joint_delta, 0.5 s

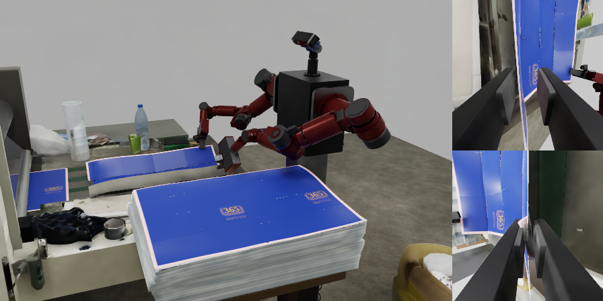R joints 125 -49 107 38 -116 102 -31, 326 -605 84, 26 67 -69, -1 -72 -70, 9. L joints -140 -127 -11 43 143 43 -84, 353 -214 133, 22 -68 -70, 0 -72 69, 22. Camera 982 1618 911, -32 -88 -34, -94 34 0

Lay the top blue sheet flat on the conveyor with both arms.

R500499500500500501500491 L469572496658504583438556
